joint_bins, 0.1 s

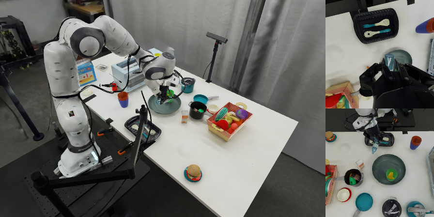R joints -17 8 5 -132 15 138 -7, 508 -72 177, 0 19 -98, 27 95 18, 33. Camera -199 -748 977, 55 51 -66, 68 -73 0

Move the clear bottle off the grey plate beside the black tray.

126 127 122 121 122 134 133 0
